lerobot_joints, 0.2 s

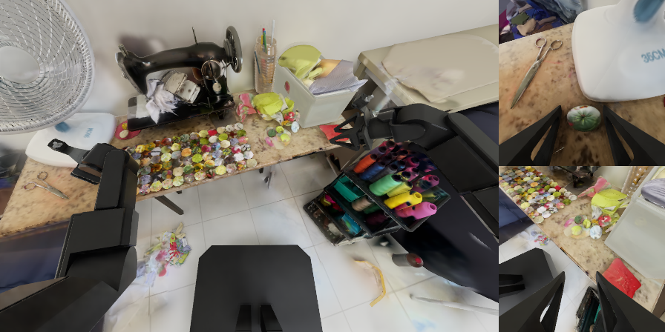R joints -24 46 24 -86 -54 47 48, 555 -241 100, 36 64 -69, 87 -49 0, 48. L joints 14 -19 7 78 9 65 -49, 495 545 13, 20 74 -64, 97 -24 1, 63. Torso joints 66. Base. Camera 217 24 500, 50 0 -87, 0 -100 0
{"right_j1.pos": -24.0, "right_j2.pos": 46.2, "right_j3.pos": 24.4, "right_j4.pos": -86.3, "right_j5.pos": -53.9, "right_j6.pos": 46.8, "right_j7.pos": 48.1, "right_grip.pos": 48, "left_j1.pos": 13.7, "left_j2.pos": -19.0, "left_j3.pos": 7.0, "left_j4.pos": 78.1, "left_j5.pos": 8.6, "left_j6.pos": 65.2, "left_j7.pos": -48.9, "left_grip.pos": 63, "t1.pos": 66.1, "forward.pos": 0.0, "left.pos": 0.0, "turn_left.pos": 0.0}

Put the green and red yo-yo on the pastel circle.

{"right_j1.pos": -24.0, "right_j2.pos": 46.2, "right_j3.pos": 24.4, "right_j4.pos": -86.3, "right_j5.pos": -53.9, "right_j6.pos": 46.8, "right_j7.pos": 48.1, "right_grip.pos": 49, "left_j1.pos": 13.7, "left_j2.pos": -19.0, "left_j3.pos": 7.0, "left_j4.pos": 78.1, "left_j5.pos": 8.7, "left_j6.pos": 65.2, "left_j7.pos": -48.8, "left_grip.pos": 23, "t1.pos": 66.1, "forward.pos": 0.0, "left.pos": 0.0, "turn_left.pos": 0.0}
